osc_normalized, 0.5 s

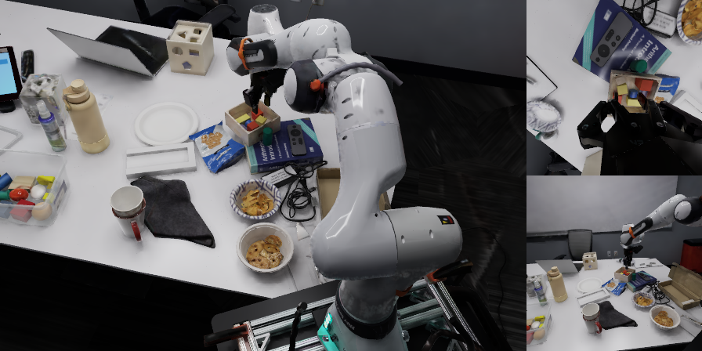R 760 -12 139, 0 1 -100, -47 88 1, 50. Camera -365 333 1159, 62 -20 -76, -29 -96 1

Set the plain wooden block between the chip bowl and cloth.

[-0.001, 0.004, -0.001, 0.000, 0.000, 0.000, -0.14]
